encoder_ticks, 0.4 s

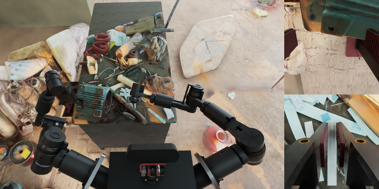R joints -17 100 37 -51 27 80 70, 524 90 22, 50 4 -87, 9 -100 0, 11. L joints 45 61 -92 -113 -65 141 -61, 376 463 181, 1 1 -100, 0 -100 -1, 86. Camera -141 22 1213, 51 1 -86, -2 -100 -2
1856,3184,2473,1471,2357,2964,2843,11,2555,2746,1004,765,1307,3654,1355,86

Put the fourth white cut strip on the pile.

1872,3163,2478,1430,2373,2996,2844,9,2555,2746,1004,765,1307,3654,1355,86
